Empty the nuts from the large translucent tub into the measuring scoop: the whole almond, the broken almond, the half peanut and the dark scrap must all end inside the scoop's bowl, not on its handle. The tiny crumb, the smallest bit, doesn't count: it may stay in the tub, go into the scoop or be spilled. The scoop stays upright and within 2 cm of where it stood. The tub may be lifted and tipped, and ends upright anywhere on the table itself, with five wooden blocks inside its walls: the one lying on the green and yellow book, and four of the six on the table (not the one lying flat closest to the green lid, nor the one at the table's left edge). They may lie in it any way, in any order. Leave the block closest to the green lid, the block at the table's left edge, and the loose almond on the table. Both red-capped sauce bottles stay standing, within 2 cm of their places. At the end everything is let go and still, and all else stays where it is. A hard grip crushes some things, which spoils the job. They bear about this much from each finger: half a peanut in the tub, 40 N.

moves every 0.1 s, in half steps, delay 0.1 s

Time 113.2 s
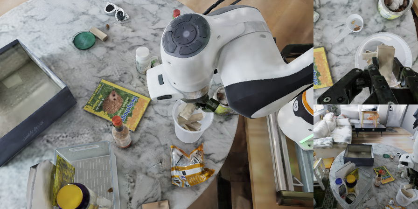C564 R526659329517597519580498439025e618535331

R501500504
hold
hold
hold
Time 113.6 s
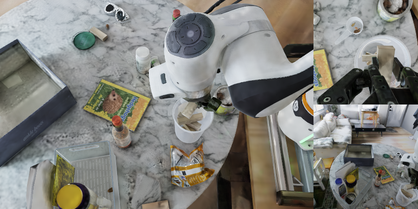C564 R527659330516597520579499439025e619535332

hold
hold
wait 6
R496498499
R494498500
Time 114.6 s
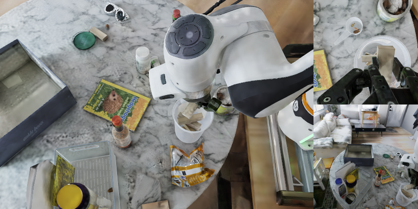C564 R527659330517597520579499439025e619535332

R494498500
R496502499490500507490
R499508499482500515490
R501516496470500524490
R513524493462498530490
R520538492467498524490
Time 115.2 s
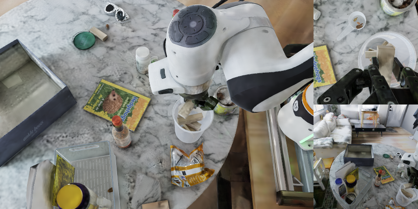C564 R525661330511599513579499438025e620535333

R523546492476498518490
R520548489483498514490
R514538486487498510490
R510534487490498507490
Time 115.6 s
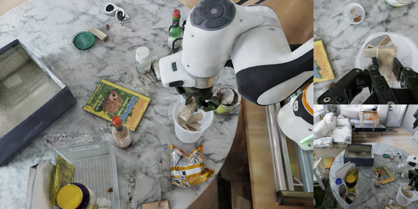C564 R527667330503600503579499438025e623536335

R506532492493498504490
R504530493494498503490
R503530494494498503490
R503528494494498503490
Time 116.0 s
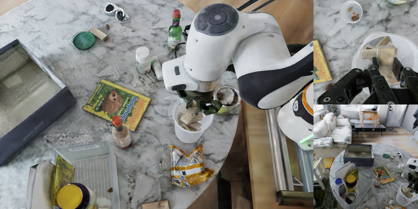C564 R527671330502600502579500439025e621535335

R503528494494498503490
R504526496494498503490
R504522496494498503490
R504516496494498503490
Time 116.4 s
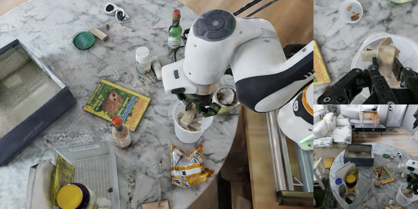C564 R527674330502600502579500439025e618535335

R504510496494498503490
R504506496494498503490
R504504496496500504490
R504504496
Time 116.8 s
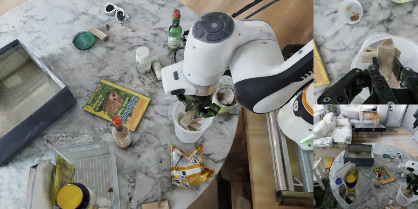C564 R527675330502600501579499439025e616535334

R504504496
R506502497
R504500499
hold
